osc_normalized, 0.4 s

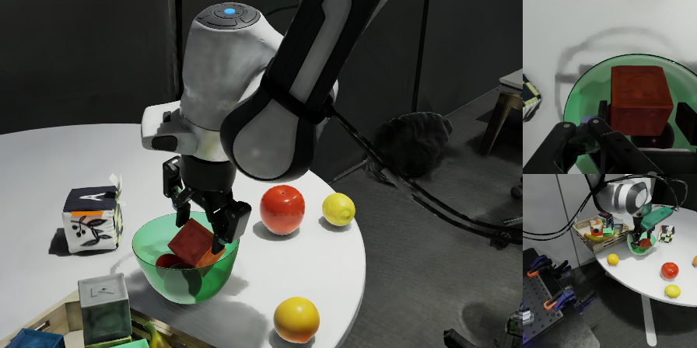R 646 -99 82, 24 -14 -96, -95 17 -26, 68. Camera 197 559 576, 42 -79 -45, -88 -47 0

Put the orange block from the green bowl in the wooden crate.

[-0.001, 0.003, -0.001, 0.000, 0.000, 0.000, -0.53]
